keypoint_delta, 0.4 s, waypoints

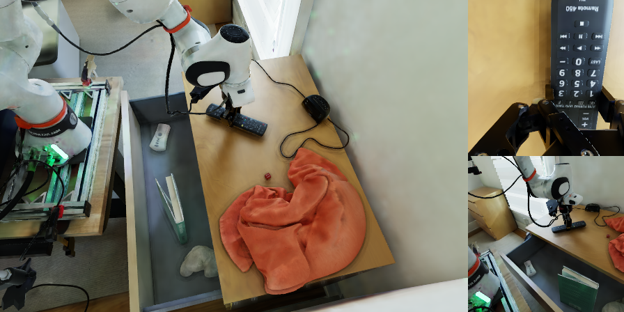R 10 823 589, 0 100 0, 44 0 90, 49. Camera 843, 1 88 48, 100 -1 0

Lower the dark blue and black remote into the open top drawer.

R501451500515500537479499464
